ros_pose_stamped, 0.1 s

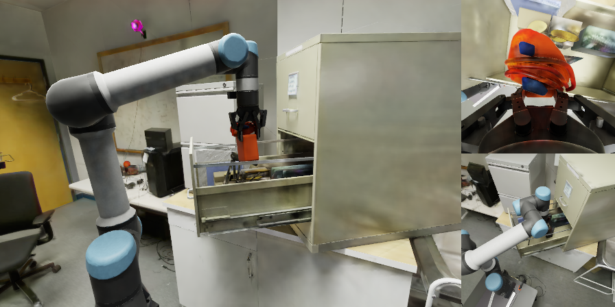R 442 -183 462, 3 2 -100, 80 -60 1, 53. Camera -253 -555 592, 81 53 -24, 54 -84 -5
pose: {position: {x: 0.4416, y: -0.1828, z: 0.4620}, orientation: {x: -0.894, y: -0.447, z: -0.017, w: 0.002}}
gripper: {position: 0.0531}

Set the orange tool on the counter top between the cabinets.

pose: {position: {x: 0.4328, y: -0.1554, z: 0.5129}, orientation: {x: -0.885, y: -0.466, z: -0.012, w: -0.001}}
gripper: {position: 0.0143}
